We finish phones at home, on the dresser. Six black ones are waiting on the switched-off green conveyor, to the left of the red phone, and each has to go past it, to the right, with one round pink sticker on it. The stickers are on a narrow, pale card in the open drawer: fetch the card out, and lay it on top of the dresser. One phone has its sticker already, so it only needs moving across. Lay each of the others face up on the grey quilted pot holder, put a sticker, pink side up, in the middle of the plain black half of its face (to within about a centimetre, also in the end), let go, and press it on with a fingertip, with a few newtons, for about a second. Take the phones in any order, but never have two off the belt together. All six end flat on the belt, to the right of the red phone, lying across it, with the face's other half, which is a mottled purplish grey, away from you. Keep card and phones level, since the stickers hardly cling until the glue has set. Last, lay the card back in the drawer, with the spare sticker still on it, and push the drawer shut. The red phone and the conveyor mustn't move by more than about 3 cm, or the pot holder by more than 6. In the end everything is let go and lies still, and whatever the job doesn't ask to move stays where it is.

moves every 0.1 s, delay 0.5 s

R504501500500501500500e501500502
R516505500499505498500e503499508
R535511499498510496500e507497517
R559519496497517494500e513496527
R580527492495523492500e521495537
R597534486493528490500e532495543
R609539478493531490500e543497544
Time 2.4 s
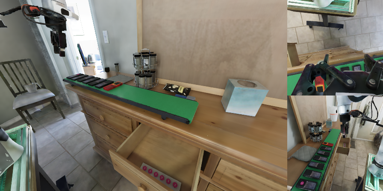C528 R391522399479597488427493568088e336445311

R616543469493533490500e555499541
R620547458494534491500e564503534
R620550447496535492500e572507524
R616552437498536493500e575511512
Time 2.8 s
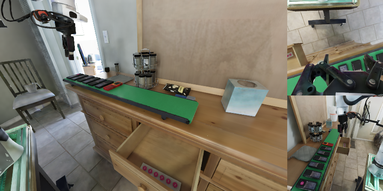C528 R410529396484598490442499581088e340444317

R609553429500536493500e575514499
R600552423501534493500e572518488
R590549421502533493500e566520477
R581545421504532493500e560521466
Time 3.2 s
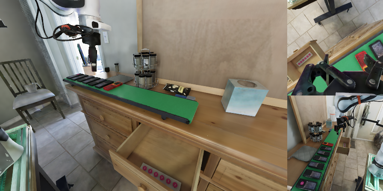C528 R445543383490599489472508596088e354444326

R571540424505530493500e553522460
R557533436506525494500e542520461
R542524454505519495500e531517468
R529514475503513496500e519512478
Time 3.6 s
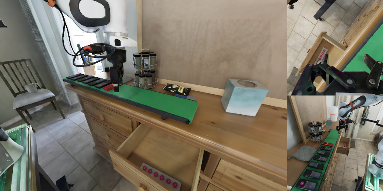C528 R473559361493599492505508600088e373448326

R518505491501508497500e511507488
R511499501500504498500
R507496504500503498500
R505496502
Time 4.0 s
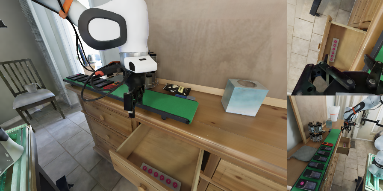C528 R491571338497600499532502595088e386453317

R504497499
R504498498
R503498498
R502499499
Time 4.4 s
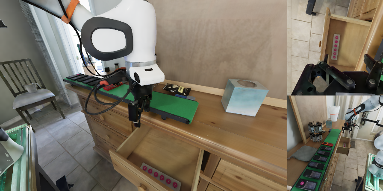C528 R495573336499600501537500593088e389455313

hold
hold
hold
R504507496500499500472
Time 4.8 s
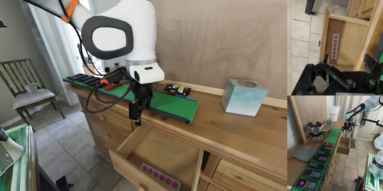C528 R495572336500600501539500592088e389455313

R508513492500499500472
R514523486500500500476
R520531482500500501485
R523536479500500501495
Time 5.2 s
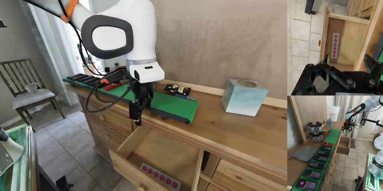C528 R496572336500600500539500592088e389455313

R526538478
R526539479
R527538479
R524540482
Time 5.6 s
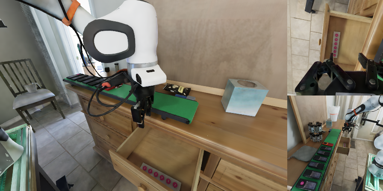C528 R498576333501600500539500592060e393457311

R523541485
R517544491
R512547497
R508548501
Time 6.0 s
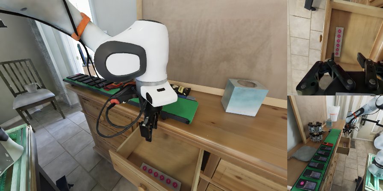C528 R504585327500600500539500592060e399463307

R506549502
R506547503
R507545503
R508541504
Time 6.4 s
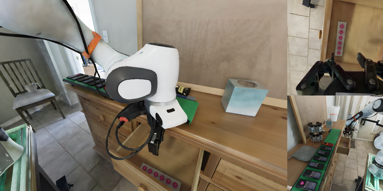C528 R509597322500600501540499592060e407471304

R509537505
R509535505
R509533505
R507534502
